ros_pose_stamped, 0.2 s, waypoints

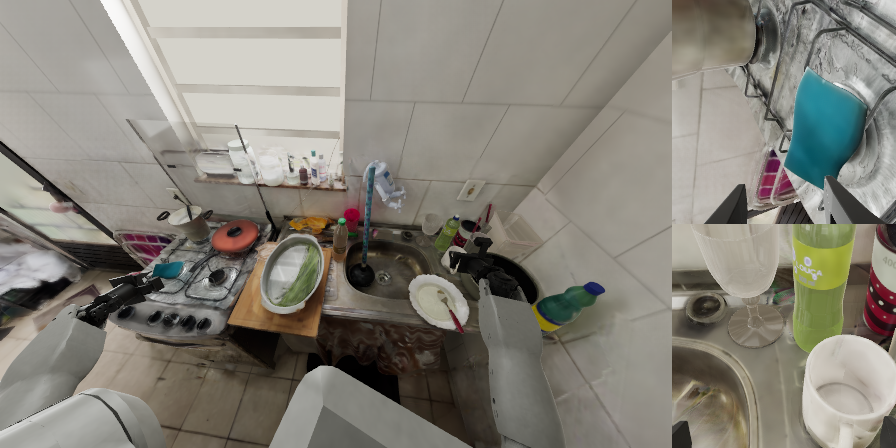R 737 -181 194, 85 27 -46, 29 -96 -2, 79. L 160 857 161, 72 47 -51, -34 -39 -85, 33. Base. Head 25 46. Camera 128 79 794, 65 30 -70, 43 -90 0
right_pose: {position: {x: 0.7371, y: -0.1808, z: 0.1936}, orientation: {x: -0.844, y: -0.122, z: -0.515, w: 0.085}}
right_gripper: {position: 0.0792}
left_pose: {position: {x: 0.1596, y: 0.8566, z: 0.1614}, orientation: {x: -0.790, y: 0.358, z: -0.267, w: 0.420}}
left_gripper: {position: 0.0329}
base: {forward: 0.0000, left: 0.0000, turn_left: 0.000}
head: {pan: 0.434, tilt: 0.809}

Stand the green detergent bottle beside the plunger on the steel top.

right_pose: {position: {x: 0.7830, y: -0.1872, z: 0.1879}, orientation: {x: -0.846, y: -0.118, z: -0.514, w: 0.076}}
right_gripper: {position: 0.0790}
left_pose: {position: {x: 0.1740, y: 0.8096, z: 0.1965}, orientation: {x: -0.843, y: 0.295, z: -0.250, w: 0.373}}
left_gripper: {position: 0.0359}
